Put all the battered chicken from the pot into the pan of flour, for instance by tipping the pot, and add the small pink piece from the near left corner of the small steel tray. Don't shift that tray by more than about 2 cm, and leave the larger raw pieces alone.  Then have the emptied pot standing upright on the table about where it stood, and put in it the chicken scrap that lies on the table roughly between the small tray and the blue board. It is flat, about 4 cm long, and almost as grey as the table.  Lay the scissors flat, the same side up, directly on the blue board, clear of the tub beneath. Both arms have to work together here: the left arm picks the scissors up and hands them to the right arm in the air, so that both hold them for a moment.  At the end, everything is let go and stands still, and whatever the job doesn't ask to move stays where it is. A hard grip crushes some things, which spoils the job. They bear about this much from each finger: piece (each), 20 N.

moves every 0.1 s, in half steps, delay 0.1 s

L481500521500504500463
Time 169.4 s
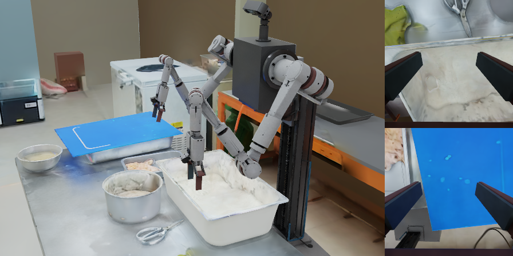C520 R450684784477597489465503594079e500679827 L502678590498600499467500594078e553666605

R497500501 L460500545498508499463
R497500501 L437502570498512499472
L421502590498514499491
L417502595496516499500
L417502597496518499500
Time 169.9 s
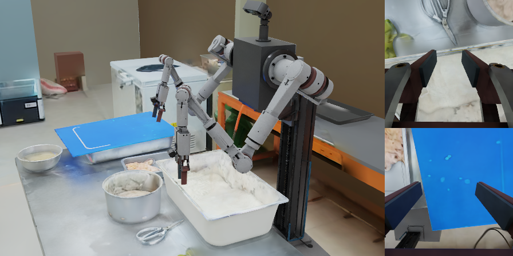C520 R450684784477597489465503594079e500679827 L489679606499600497474503597040e546663613

L417504597496516499500
L417506597496516499500
L417508597496516499500
L417510595496516499500e454452525
L417514595496516499500e454444519
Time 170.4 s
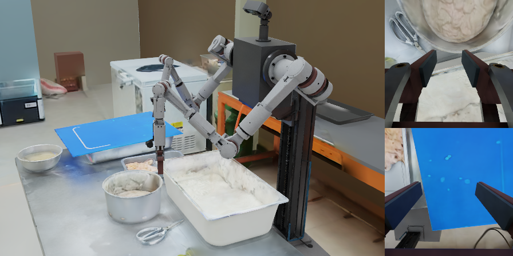C520 R450684784477597489465503594079e500679827 L466682631500600494488506599040e534654626

L419514591494516498500
L421514592496516499500
L424516589496514499500
L444510569496510499500e462432522
L461504552498508499500e471442504
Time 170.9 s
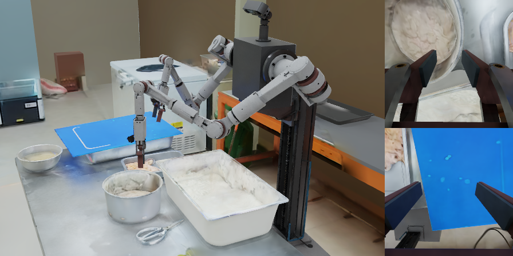C520 R450684784477597489465503594079e500679827 L446687655500600490501510600040e522639635

L478498519497506501500
L495496502
hold
hold
L499500504
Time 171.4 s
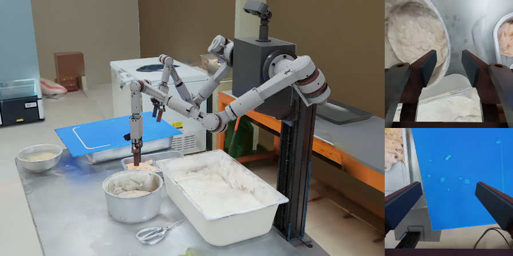C520 R450684784477597489465503594079e500679827 L442687658500599489504511599040e519633636

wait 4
L503526497
L504550495
L505570491
L504580491e511520472
L503568493e505510470
L502550488
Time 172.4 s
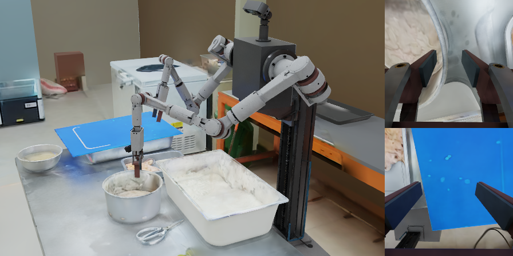C520 R450684784477597489465503594079e500679827 L442703657499599489504511599040e521637633

L502526494
L501508498
hold
hold
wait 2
L500500500500500500460
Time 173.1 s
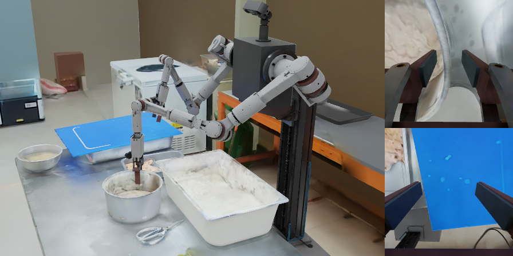C520 R450684784477597489465503594079e500679827 L442707657500599489504511599040e522639631

L500500500500500500460
L500500500500500500473
L500498500500500500492
L500500500500500500493
L500500500500500500493
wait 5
L501474503502500501493
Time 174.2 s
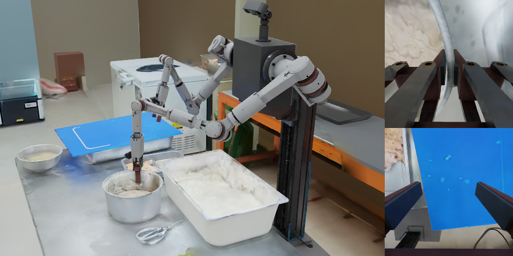C520 R450684784477597489465503594079e500679827 L442707656500599489505511599008e522638631

L501446503
L498412510509510499493
L497388518515522499493e478446468
L500376522517532500493e478438462
L507374520520540499493
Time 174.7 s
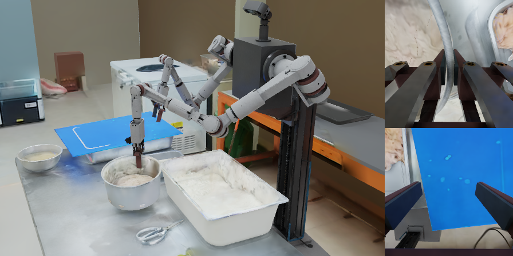C520 R450684784477597489465503594079e500679827 L444688661501600498517501599008e519631627

L519380522523544496493
L530388522522548491493
L555406529521546489493
L578418538521546489493
L589430542520546486493
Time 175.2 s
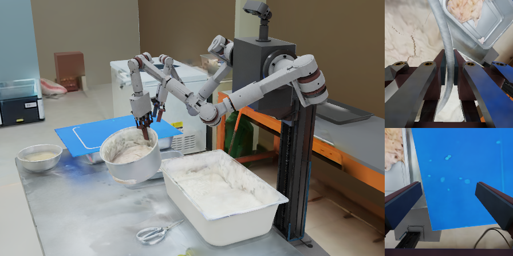C520 R450684784477597489465503594079e500679827 L455659667514598517556479580008e515619623

L595436542516546485493
L598436545517546483493e496486511
L599436544515546482493e494480517
L594434540512544479493
L595430544514542473493
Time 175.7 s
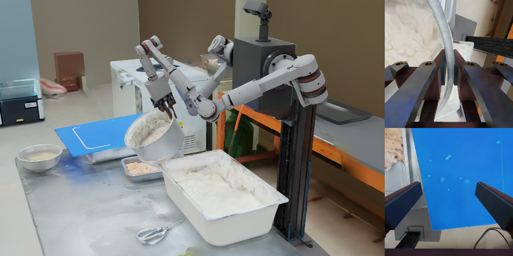C520 R450684784477597489465503594079e500679827 L482641679539590520578456544008e514616627

L592426545515530467493
L589424546514520463493e494480532
L590448527517498460493e506526483
L590472504516476457493
L581498477515468459493
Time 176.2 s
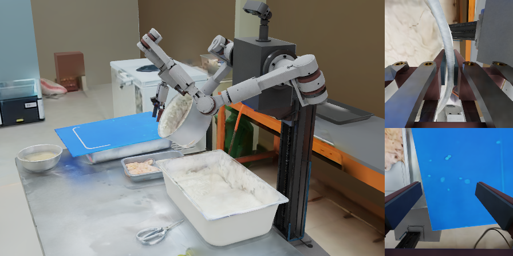C520 R450684784477597489465503594079e500679827 L508624689569567526563426524008e515618632

L570516460520466463493
L558520449523468462493e576614388
L549518444526472459493e588602396
L544522440527480461493
L541526441529486462493
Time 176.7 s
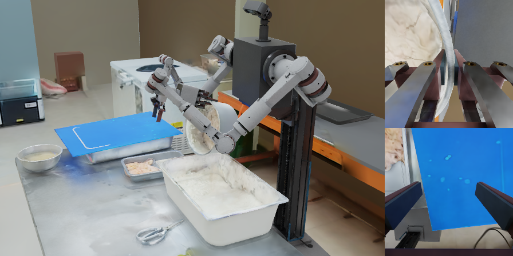C520 R450684784477597489465503594079e500679827 L525626677576530557524405518008e532647610

L518518447526490465493
L497514452524492471493
L476506457522490474493
L462502460520490475493
L457502460521490478493
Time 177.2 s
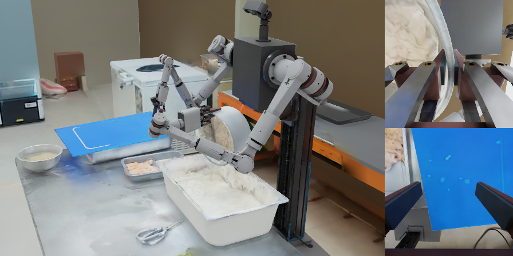C520 R450684784477597489465503594079e500679827 L526630664574493567494400496008e548661603

L455502460521490478493
L453504459521490478493
L453506459523488479493
L455508460522488481493
L457510460522488481493
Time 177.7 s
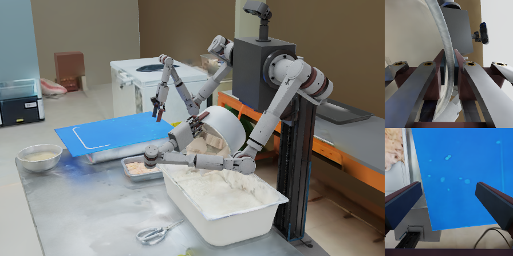C520 R450684784477597489465503594079e500679827 L514631653563465569476406474008e549662603

L456510462522490481493
L458512465522490482493
L467508475516492487493
L479506481512494492493
L488502491506496496493
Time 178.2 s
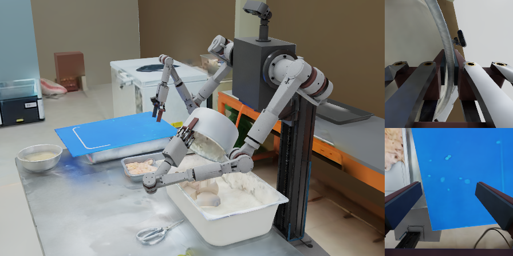C520 R450684784477597489465503594079e500679827 L504634644550444566466417455008e547661605

hold
hold
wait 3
L518494515491506507493
L537488531481510516493
L558486552471514525493
